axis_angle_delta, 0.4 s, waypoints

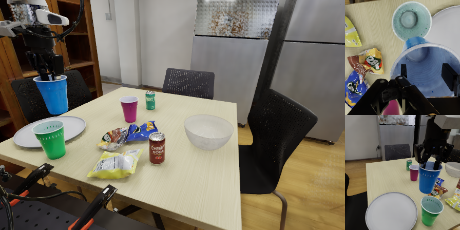R 397 219 255, 3 -1 -100, 11 99 0, 53. Camera -8 -325 420, 86 26 -43, 31 -95 4

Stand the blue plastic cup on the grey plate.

position: 0.2 7.0 0.9; rotation: 0.07 0.83 -0.55 1.9; gripper: 5.3
